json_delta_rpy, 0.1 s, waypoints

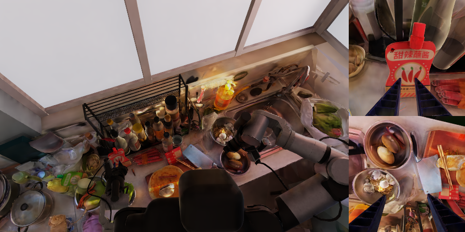R 321 -231 289, 0 0 -100, -50 86 0, 69. L 326 387 113, 81 20 -56, 28 -96 7, 25. Camera 40 55 1202, 46 -1 -89, -5 -100 -2

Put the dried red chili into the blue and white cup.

{"right": {"position": {"x": 0.3, "y": 0.7, "z": -0.1}, "grip": 0.68}, "left": {"position": {"x": 0.3, "y": -5.9, "z": -4.3}, "rotation": {"roll": -1.0, "pitch": 1.9, "yaw": 0.0}, "grip": 0.23}}
